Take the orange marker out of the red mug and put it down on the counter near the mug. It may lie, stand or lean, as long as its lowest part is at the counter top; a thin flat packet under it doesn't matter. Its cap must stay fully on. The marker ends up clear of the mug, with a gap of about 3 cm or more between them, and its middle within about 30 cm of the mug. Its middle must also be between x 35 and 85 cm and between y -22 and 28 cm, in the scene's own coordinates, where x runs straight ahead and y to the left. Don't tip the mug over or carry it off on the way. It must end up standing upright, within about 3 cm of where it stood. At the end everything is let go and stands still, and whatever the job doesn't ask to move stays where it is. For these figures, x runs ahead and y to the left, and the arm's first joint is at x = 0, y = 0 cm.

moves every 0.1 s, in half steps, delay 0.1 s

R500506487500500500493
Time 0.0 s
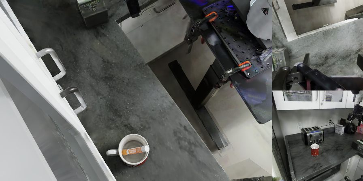C572 R493685371517598492527488404088e594576390

R500512477500502500493
R501528441502504501487
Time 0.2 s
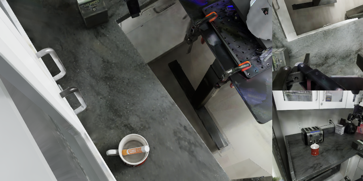C572 R494685371517598492527488404084e594576390

R500542408501508503494
R499556374502512505488
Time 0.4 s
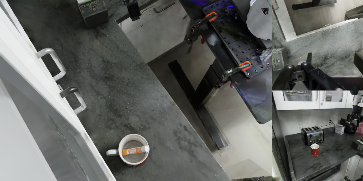C572 R494687367517598493527489404076e593577389

R502564356502516505494
R501564347504520506486
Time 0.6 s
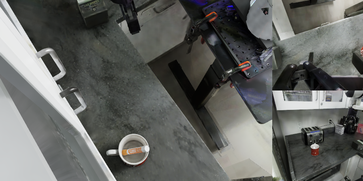C572 R494690358516599494525490404072e591577387

R501564347504522506491
R498562348504524508486
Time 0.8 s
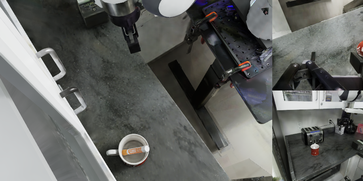C572 R494695346514599495521492403063e589578384

R494560349504524508493
R490558347504526508488
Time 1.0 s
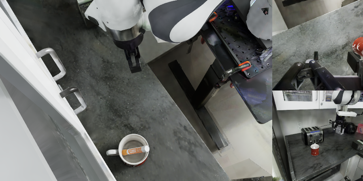C572 R495700335512599495517493402056e586579380

R486558346504526506493
R486562346506524507488
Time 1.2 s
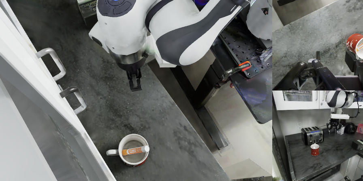C572 R496704323510599496511495401049e582581375

R483566349506522507493
R484576353508522507488
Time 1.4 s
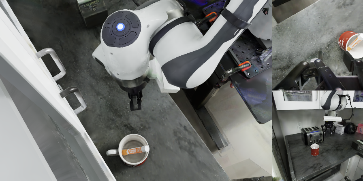C572 R497708311509600496506495400042e578583370

R482582357508520507493
R484592377508518507493
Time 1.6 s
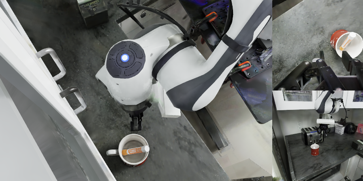C572 R497714300507600497501497400036e575587364

R484598394506514507500
R483584430504512506500
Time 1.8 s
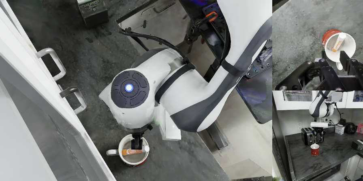C572 R498720291506600498497498400032e571591358

R484568458502508505500
R483538481502506505500
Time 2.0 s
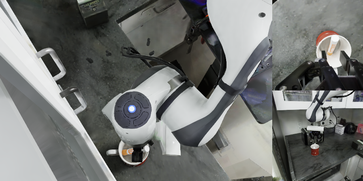C572 R498727286506600499495499400032e568596353

R483514494502504505500
R484498496
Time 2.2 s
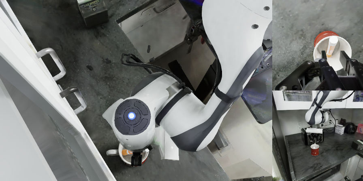C572 R497731284506600499494499400032e566598351

R488494498
R490494498
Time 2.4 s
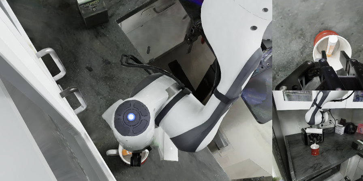C572 R497731284505600499494499400032e566598351

R491496501
R493498502
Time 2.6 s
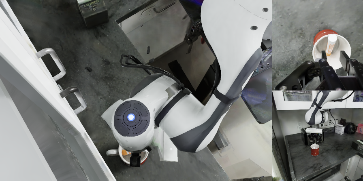C572 R496731284505600499493500400032e566598351

R496498500
hold
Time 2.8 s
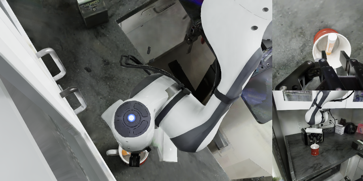C572 R496731284504600500493500400032e566598351

hold
hold
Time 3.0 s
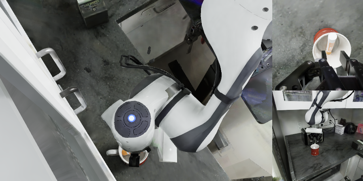C572 R496731284504600500493500400032e566598351

hold
R500506496
R499512491
R500532487500496500500
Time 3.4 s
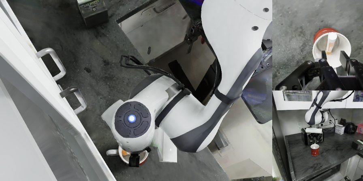C572 R496731284503600500493500400032e566598351

R501550485500492500500
R502564488500492500500
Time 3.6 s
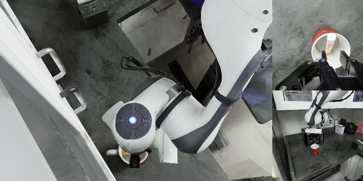C572 R496732283503600500493500400032e566599350

R503570491500492500500
R503562492499494497500
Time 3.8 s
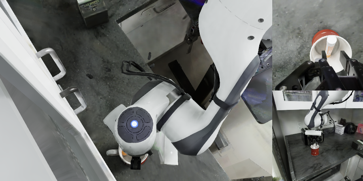C572 R497737282503600500494500400032e565601348

R502550494499494497500
R500536494
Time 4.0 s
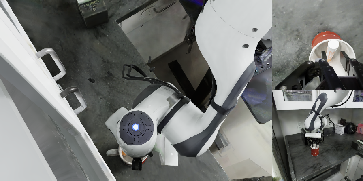C572 R497742282503600501495501400032e563604347

R500524494
R500516494
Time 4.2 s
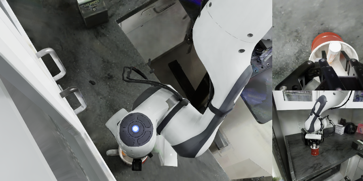C572 R497744282503600501495501400032e562605346

R500510494
R500506494
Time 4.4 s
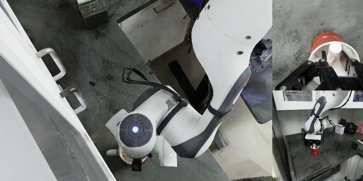C572 R497745282503600501495501400032e562606345

R501504496
R501502496
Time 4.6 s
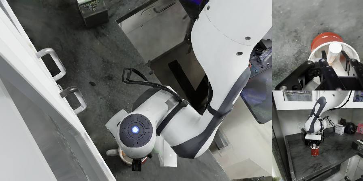C572 R497746282503600501495501400032e562606345

R501502496
R501502496498496499468
